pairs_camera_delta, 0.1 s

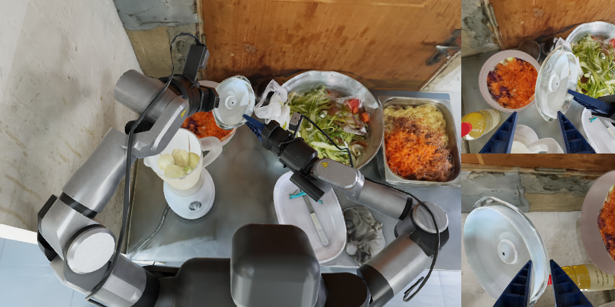R 47 -100 1036, -72 -60 34, 11 38 92, 20. L -64 -145 875, 25 -23 94, 95 23 -20, 44. Camera 1261, 1 -34 -94

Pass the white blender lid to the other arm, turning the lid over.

R: position x=-7 y=-26 z=-21 rotation rx=+7.2 ry=-3.7 rz=-1.2 grip=-20 | L: position x=+9 y=+3 z=-5 rotation rx=+0.0 ry=+2.1 rz=-0.2 grip=-1
